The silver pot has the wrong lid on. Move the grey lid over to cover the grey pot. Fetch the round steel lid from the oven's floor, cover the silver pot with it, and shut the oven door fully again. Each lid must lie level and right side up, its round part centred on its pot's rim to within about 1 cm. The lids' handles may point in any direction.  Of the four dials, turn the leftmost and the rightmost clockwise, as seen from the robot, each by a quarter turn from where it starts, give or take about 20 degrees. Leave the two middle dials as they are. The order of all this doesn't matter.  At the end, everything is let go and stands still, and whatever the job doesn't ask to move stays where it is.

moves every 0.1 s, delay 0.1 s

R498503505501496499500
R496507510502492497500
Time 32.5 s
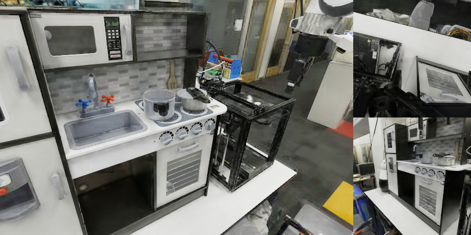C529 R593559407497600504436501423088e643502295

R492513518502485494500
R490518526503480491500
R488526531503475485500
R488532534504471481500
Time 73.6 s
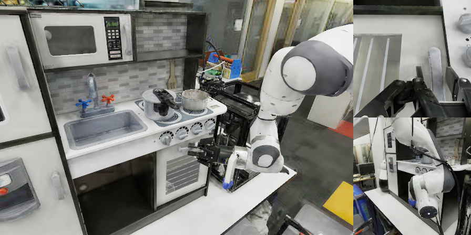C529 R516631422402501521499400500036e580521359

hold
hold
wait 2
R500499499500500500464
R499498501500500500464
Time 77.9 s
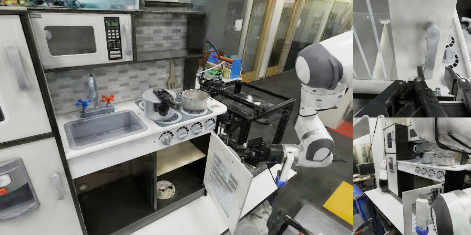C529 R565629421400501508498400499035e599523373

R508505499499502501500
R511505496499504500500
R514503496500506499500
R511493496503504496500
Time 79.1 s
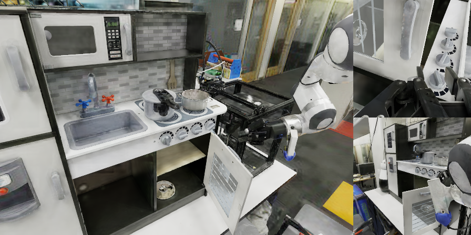C529 R564614426406534491470409472031e605506352

R451483482510481474500
R439497476507484474500
R431508472504486473500
R427519469504490474500
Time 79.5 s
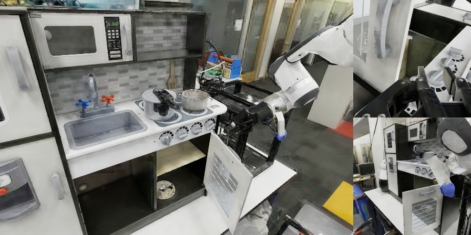C529 R551610422418554480456419461030e609500341

R428527469505494475500
R436536469508501476495
R444541469511506478495
R457548468514512479495
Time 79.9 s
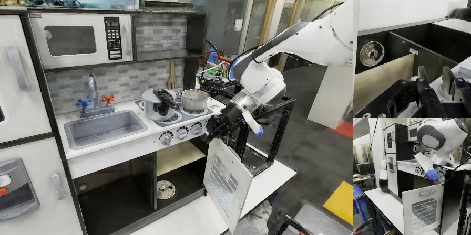C529 R527617414434573480440433456026e605500336

R467552467516516480500
R478557467517521481500
R486560468517524480500
R492564475515524481500
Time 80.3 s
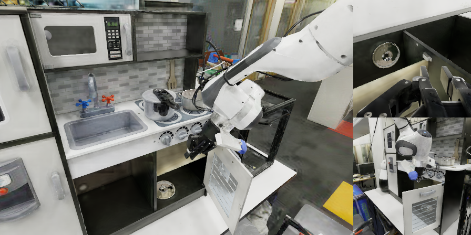C529 R514633403449586504419454464024e593502331

R495567483514522482500
R495564496513518486500
R494560508512514489500
R492556519512510492500
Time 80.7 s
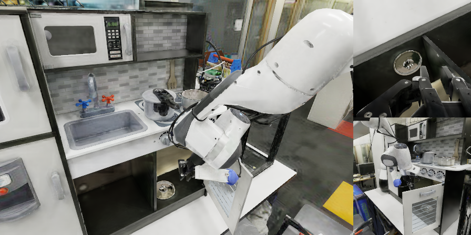C529 R512649396462590520408466479024e578508327

R491553526513507494500
R489555535515505496495
R485558539517502498495
R483562545518499500500
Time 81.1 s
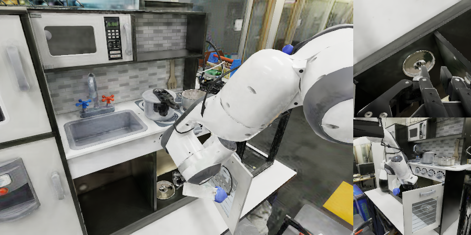C529 R508667402466588532406467489018e557527322

R483565549520498501500
R485565551520497502500
R486563552521496502500
R487555547519496501500
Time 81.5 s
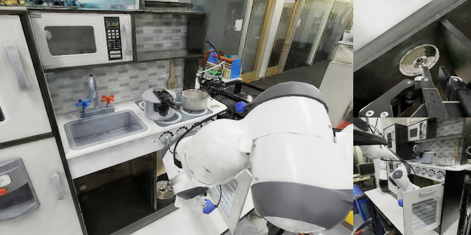C529 R502683412461581544408462487018e543549313

R488546542517496500500
R488534536514496499500e496585483
R488523531512497499500e502575483
R489510527509498499500
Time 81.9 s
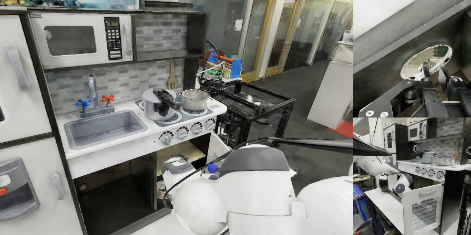C529 R499698423457573553410460481018e538576308

R489502522507498498500
R491496517505499498500
R493491516504499498500
R498490512503500498500
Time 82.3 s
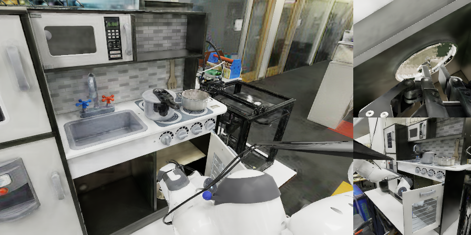C529 R494701428455570555411460478018e539588307

R502491509502501497500
R505494507502501497500
R507495505502501497500
R507495504502501496500
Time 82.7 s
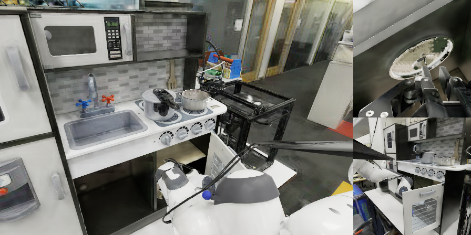C529 R493700430454569556412459477018e539588308

R507495504502501496500
R507495504502501496500
R505496502
R502497501
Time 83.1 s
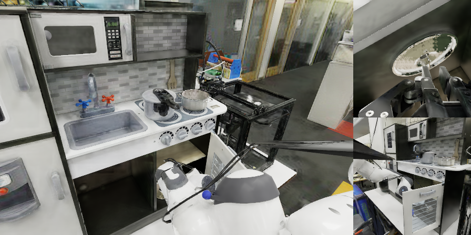C529 R494699431456569557411462477018e539588308

R501498499
R499498499
R499499499
R499499498
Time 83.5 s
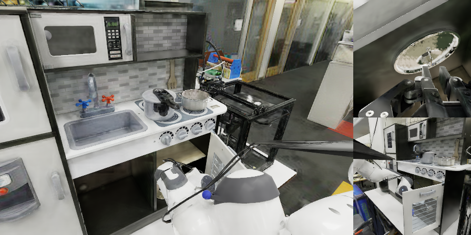C529 R495699431457569558410463477018e539588308

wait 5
R502501499
R502501499
R500503501501497497500
R498505503503495494500
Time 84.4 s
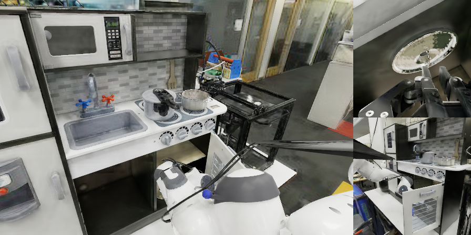C529 R494698431457569558410463477018e538588308

R496508505505492490500
R493511507507490488500
R491514510508490488500
R491517512507491489500
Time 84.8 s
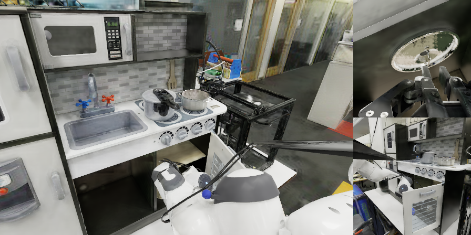C529 R493698432459571557409471470018e539589308

R492519513506493492500
R492520515505495494500
R493519514504497496500e503521519
R493517513503497497500e503517519
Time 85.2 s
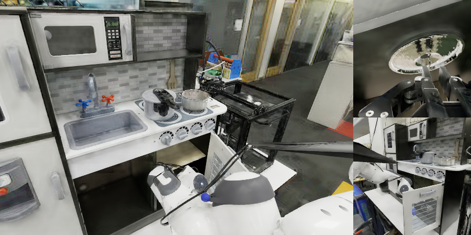C529 R491701434460571558409478465018e539592311

R495514510502498498500
R496511507
R497509504
R498509501
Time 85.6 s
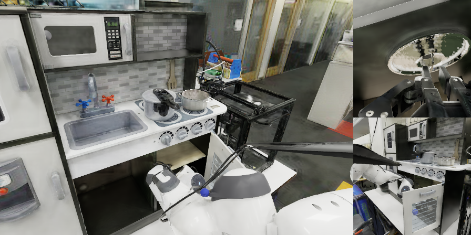C529 R490703437461571559409479464018e539594315

R499509500501498498500
R499509500501498498500
R500509500
R500506501
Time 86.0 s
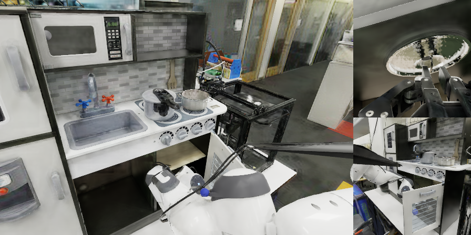C529 R490704436461571559409480463018e539595315

R500504502
R500501501
hold
hold
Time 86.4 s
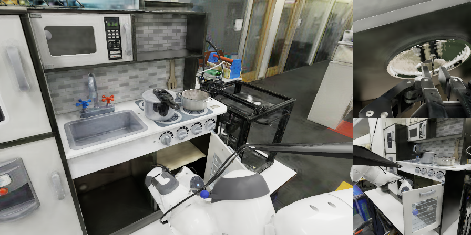C529 R490705436461571559409481463018e539596316

hold
R501501501500500501493
R502501501500500501493
R502501501500500501491
hold
R500501499500499501489
